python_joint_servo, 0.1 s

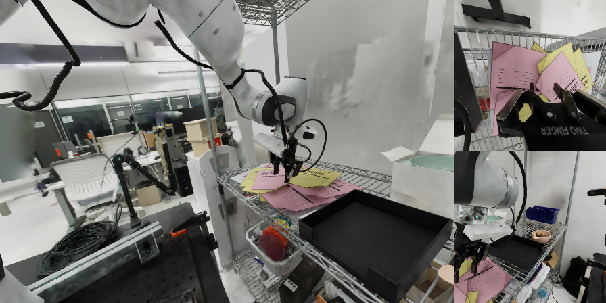R joints 5 49 10 -90 11 140 -2, 677 206 74, -2 26 -97, -7 96 26, 56. Camera 308 -266 342, 32 92 -23, 92 -36 -16
arm.servo_j([0.083, 0.862, 0.177, -1.571, 0.200, 2.446, -0.038])
arm.gripper.move(0.056)

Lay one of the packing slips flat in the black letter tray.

arm.servo_j([0.105, 0.941, 0.161, -1.479, 0.192, 2.437, -0.003])
